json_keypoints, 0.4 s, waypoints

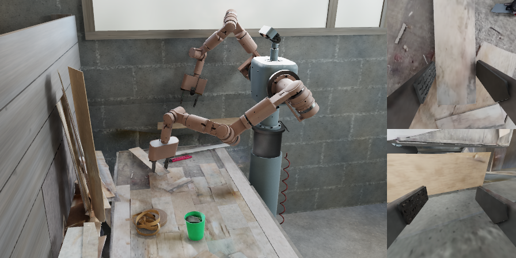R 418 -400 249, 29 1 -96, 96 2 29, 82. L 612 116 50, 16 -32 -94, -90 -44 -1, 65. Camera 600 1777 870, -9 -93 -34, -100 10 0
{"right": {"points": [383.0, -401.5, 363.4, 369.1, -401.3, 233.7, 466.7, -399.7, 263.4]}, "left": {"points": [592.3, 154.1, 161.8, 573.4, 97.6, 49.3, 649.7, 135.0, 49.8]}}

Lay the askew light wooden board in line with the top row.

{"right": {"points": [383.0, -401.4, 363.4, 369.1, -401.1, 233.7, 466.7, -399.8, 263.4]}, "left": {"points": [603.8, 157.9, 160.1, 586.2, 104.6, 47.7, 654.7, 132.7, 48.1]}}
